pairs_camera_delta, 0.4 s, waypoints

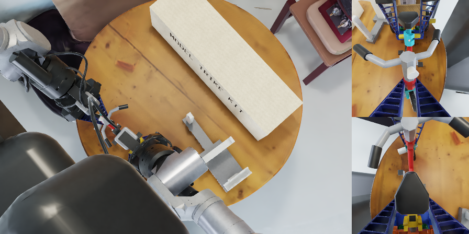R -103 80 1215, -42 -19 89, 63 -77 13, 54. L -193 6 1217, 58 56 60, -63 77 -11, 20. Camera 1312, 0 -16 -99

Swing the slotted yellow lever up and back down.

R: position x=+0 y=+0 z=+9 rotation rx=+0.2 ry=+0.1 rz=-0.2 grip=-2 | L: position x=+0 y=+0 z=+0 grip=-20
